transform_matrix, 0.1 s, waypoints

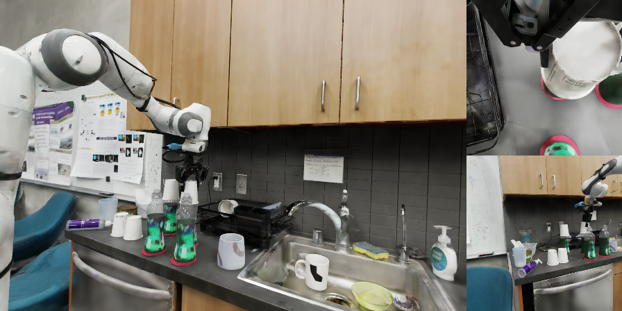R 611 -19 356, 9 18 -98, -90 43 0, 62. Camera -163 -563 499, 91 41 0, 41 -91 4
matrix: -0.420 -0.904 0.086 0.611 -0.885 0.428 0.181 -0.019 -0.201 0.000 -0.980 0.356; gripper: 0.062

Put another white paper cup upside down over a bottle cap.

matrix: -0.423 -0.902 0.091 0.611 -0.883 0.433 0.181 -0.019 -0.202 -0.004 -0.979 0.356; gripper: 0.083
